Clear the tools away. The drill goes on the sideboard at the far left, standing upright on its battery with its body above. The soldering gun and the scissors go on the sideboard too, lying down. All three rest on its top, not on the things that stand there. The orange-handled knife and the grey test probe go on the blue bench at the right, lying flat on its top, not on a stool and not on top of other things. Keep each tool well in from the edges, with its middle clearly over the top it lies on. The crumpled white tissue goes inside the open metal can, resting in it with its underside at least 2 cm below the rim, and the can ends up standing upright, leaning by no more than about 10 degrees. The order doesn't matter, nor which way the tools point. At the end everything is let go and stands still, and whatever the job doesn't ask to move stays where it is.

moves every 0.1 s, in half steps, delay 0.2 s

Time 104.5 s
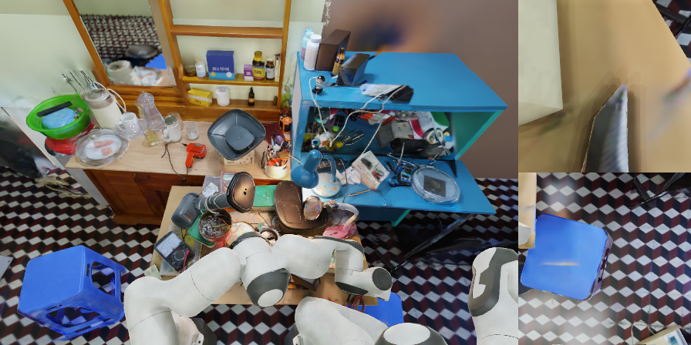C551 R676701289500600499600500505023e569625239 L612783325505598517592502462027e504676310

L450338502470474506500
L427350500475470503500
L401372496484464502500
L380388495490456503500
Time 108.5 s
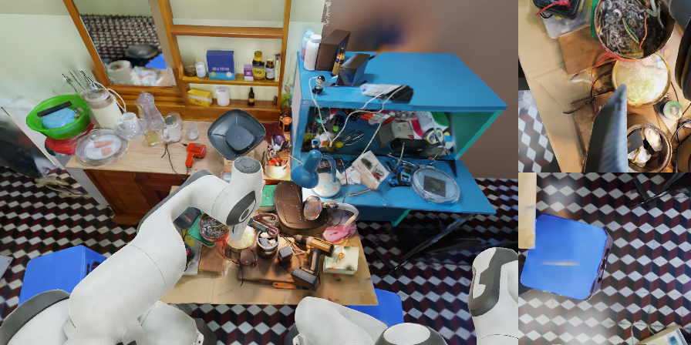C551 R676701289500600499600500505023e569625239 L493694354497600498532502595027e432620255

L445462537503478493500
L442462540504476495500
L431460546504474495500
L446462540504480495500
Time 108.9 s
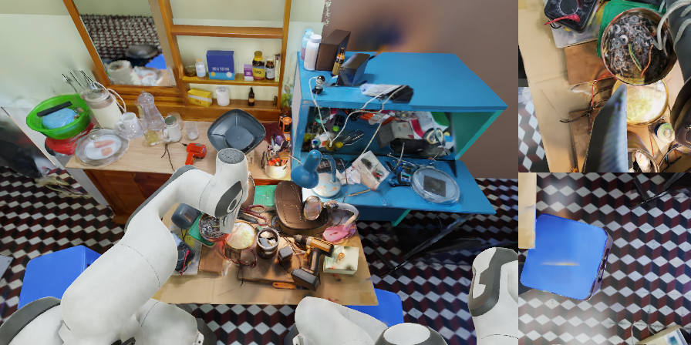C551 R676701289500600499600500505023e569625239 L483691359498600498519502598027e432620254

L447462544502480494500
L444462547502476494500
L436462555504472495500
L452464548502480494500
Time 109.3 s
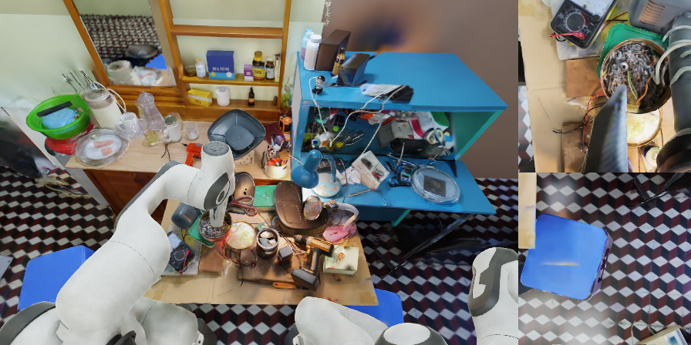C551 R676701289500600499600500505023e569625239 L473690364498600498507502600027e432620254

L450468554502480494500
L447472559502476494500
L438474568501472496500
L453478561500480496500
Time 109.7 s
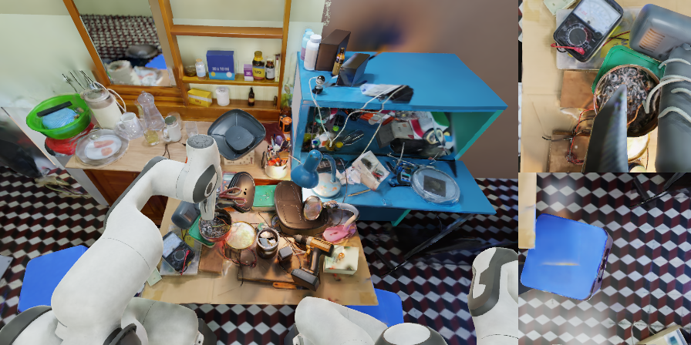C551 R676701289500600499600500505023e569625239 L463687369498600500494500600027e433620254

L450482569500478496500
L449484573502476494500
L440484580502472494500
L454484570504480495500
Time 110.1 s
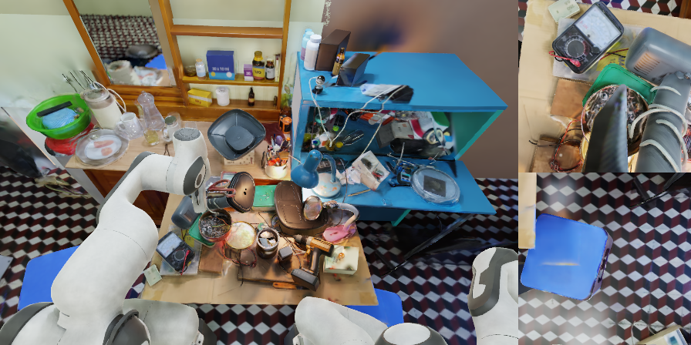C551 R676701289500600499600500505023e569625239 L454687375498600499480501598027e434619258

L450488575507480494500
L448490581511480494500
L437492587513478494500
L450490575511482494500
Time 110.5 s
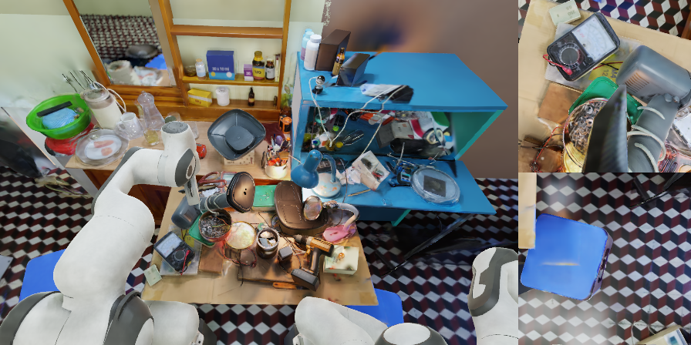C551 R676701289500600499600500505023e569625239 L445687382499600500469500595027e434618263

L447494576511482494500
L445496582513480494500
L438498590513476494500
L449496577510482495500
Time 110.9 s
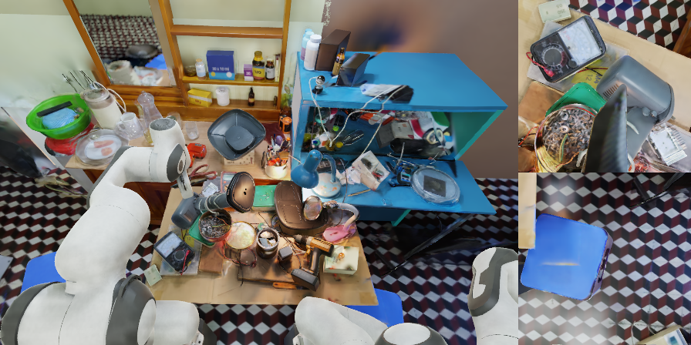C551 R676701289500600499600500505023e569625239 L436688389500600504459496591027e434617268

L446500580510482495500
L445502584512480496500
L435504591514476497500
L447500578512482496500
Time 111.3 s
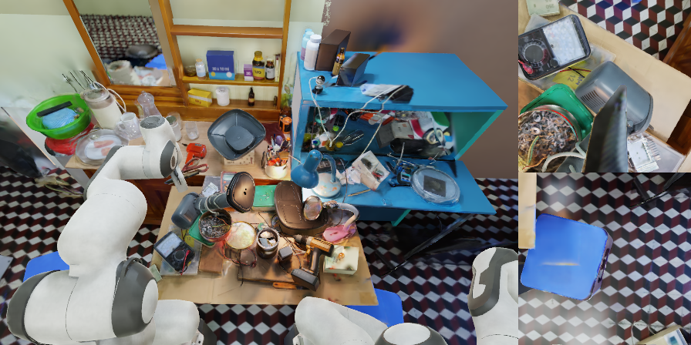C551 R676701289500600499600500505023e569625239 L428691397501600508449494586027e433617274

L445504582512482496500
L444508586512480496500
L437510594515476495500
L448506581512482496500
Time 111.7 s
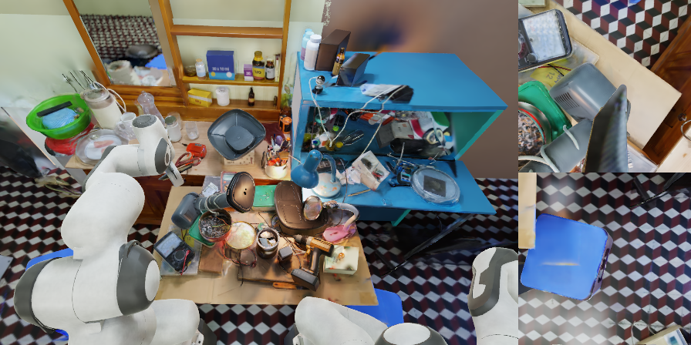C551 R676701289500600499600500505023e569625239 L420693404501599512440491580027e432617281

L445510582512482496500
L444512586513480494500
L438514594515476495500
L450510581513480494500
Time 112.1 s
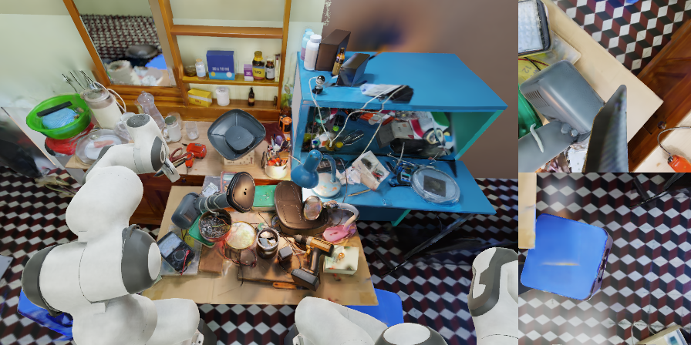C551 R676701289500600499600500505023e569625239 L412697412499599516432488573027e431618289

L448512585513480494500
L445514588514478492500
L438516596515476493500
L449510583514482492500
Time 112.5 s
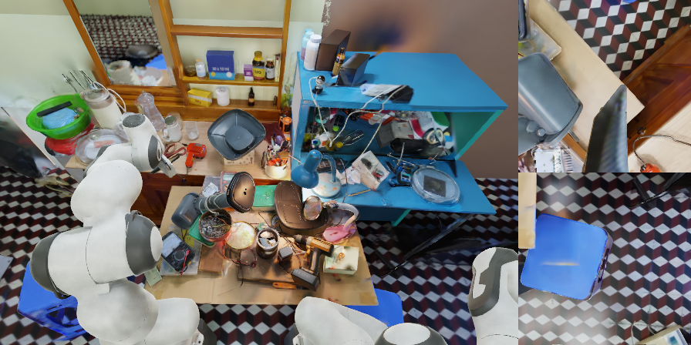C551 R676701289500600499600500505023e569625239 L405701420498598520425485565027e429619297

L446514584515480493500
L444514590515478493500
L438516596517476494500
L449510583515480495500
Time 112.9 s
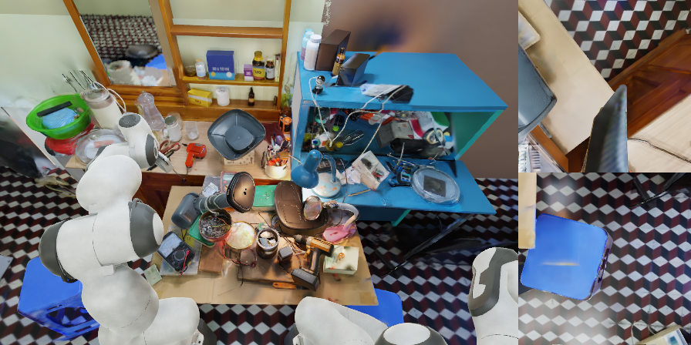C551 R676701289500600499600500505023e569625239 L397705428496597523419484556027e427622305

L444514586515480495500
L442516589515478493500
L434518595517476494500
L445512582515480495500
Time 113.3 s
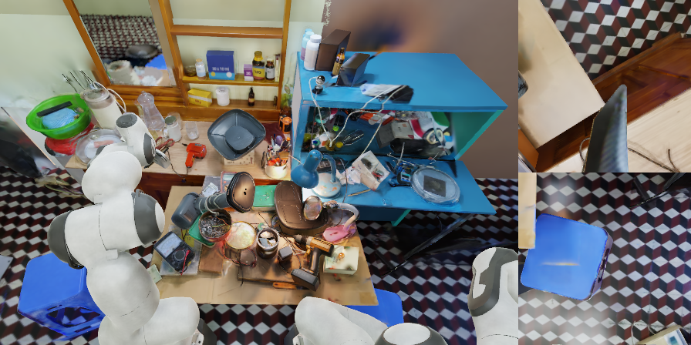C551 R676701289500600499600500505023e569625239 L390709436495596527413482546027e425626313

L444516586515480495500
L442518589517476494500
L435520597519474494500
L446516584517480496500
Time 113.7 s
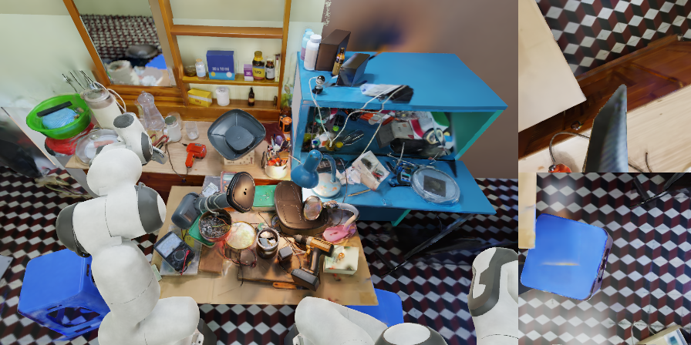C551 R676701289500600499600500505023e569625239 L382713444493595530408482536027e422631321

L446522586517478496500
L444526590519474496500
L440528595521468495500
L452520580516476498500
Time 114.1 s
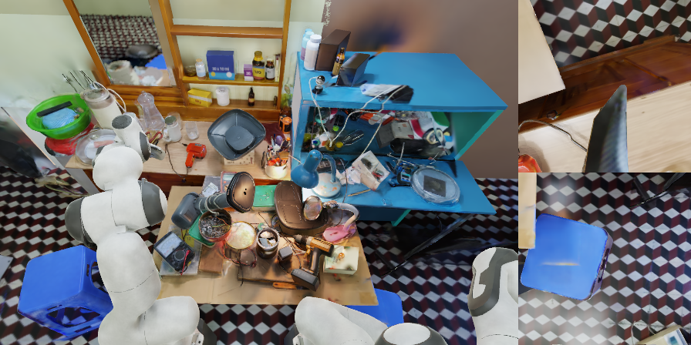C551 R676701289500600499600500505023e569625239 L375718452491594533405482524027e420637329

L453528583514482497500
L455532585514484497500
L450538592515484495500
L457528580512488496500
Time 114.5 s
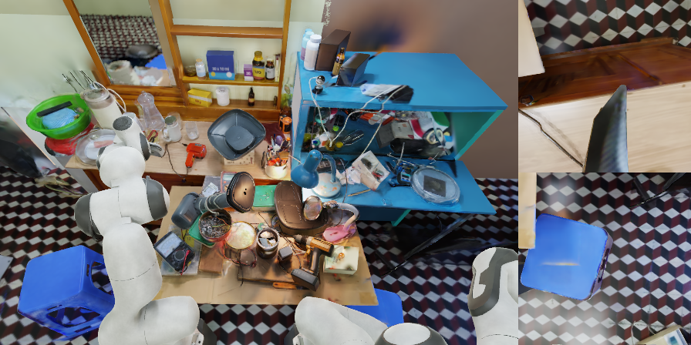C551 R676701289500600499600500505023e569625239 L369724459488593535402483512027e417645336

L463538580512488496500
L469546580510488495500
L472556586511486494500
L479542573508490495500
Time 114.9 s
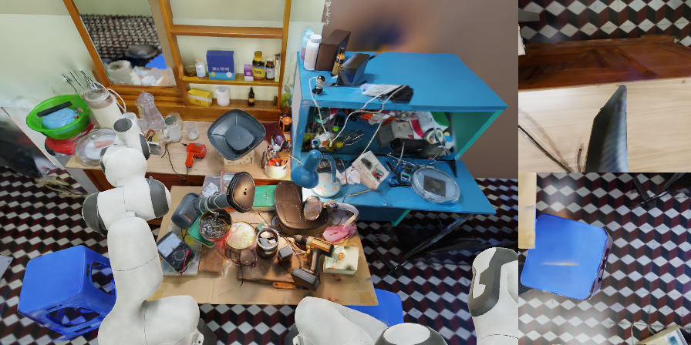C551 R676701289500600499600500505023e569625239 L364731467487592537401484504027e415654343

L481550572508490495500
L486554572509490493500
L487556572511488494500
L490546567510490495500
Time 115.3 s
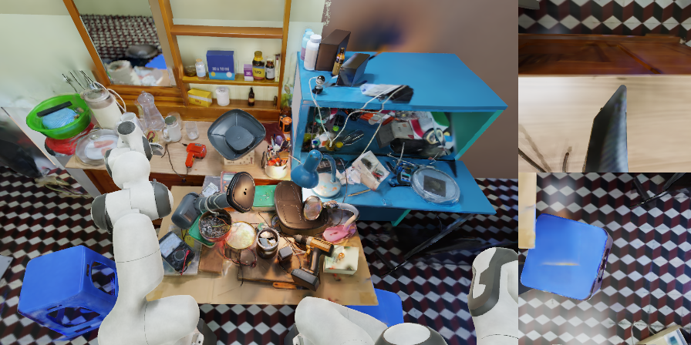C551 R676701289500600499600500505023e569625239 L362741473487592536401487498027e412666349

L492544559510494495500
L494536549510496497500
L496530544510498497500
L498522538508498497500
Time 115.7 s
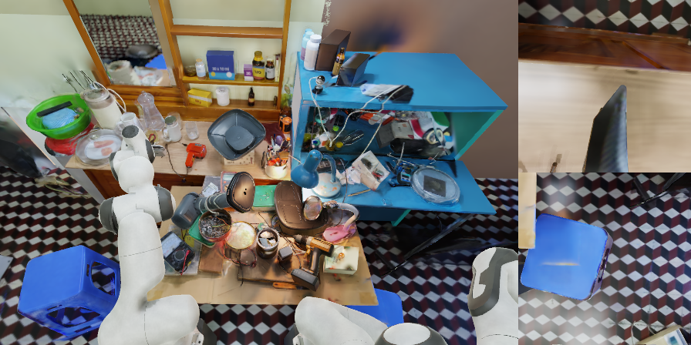C551 R676701289500600499600500505023e569625239 L360751478487592537401489492027e411677353

L499516536508498497500
L500510534507500498500
L501508532509500499500
L501506530509500499500
